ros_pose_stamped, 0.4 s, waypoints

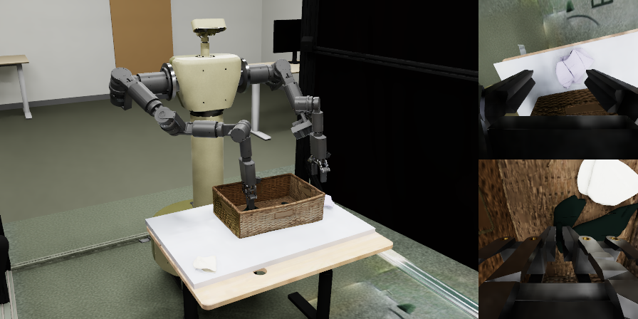R 425 3 52, 0 9 -100, 99 -14 -1, 8. L 441 343 111, 2 9 -100, 98 -20 0, 75. Camera 1909 -836 874, -83 44 -34, 47 88 0
right_pose: {position: {x: 0.4255, y: 0.0034, z: 0.0520}, orientation: {x: -0.753, y: -0.656, z: -0.032, w: 0.033}}
right_gripper: {position: 0.0084}
left_pose: {position: {x: 0.4407, y: 0.3431, z: 0.1111}, orientation: {x: -0.773, y: -0.633, z: -0.036, w: 0.028}}
left_gripper: {position: 0.0749}

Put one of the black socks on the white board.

right_pose: {position: {x: 0.4255, y: 0.0032, z: 0.0552}, orientation: {x: -0.753, y: -0.656, z: -0.032, w: 0.033}}
right_gripper: {position: 0.0000}
left_pose: {position: {x: 0.4406, y: 0.3433, z: 0.1110}, orientation: {x: -0.773, y: -0.632, z: -0.036, w: 0.028}}
left_gripper: {position: 0.0775}
